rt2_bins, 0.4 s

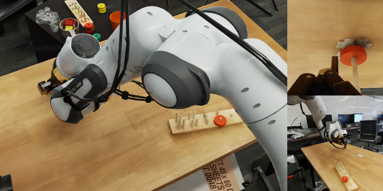R 734 310 42, 50 20 -84, -21 97 11, 57. Camera -156 437 1003, 59 -28 -76, -44 -90 0

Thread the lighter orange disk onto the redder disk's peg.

0 133 130 121 128 128 128 85
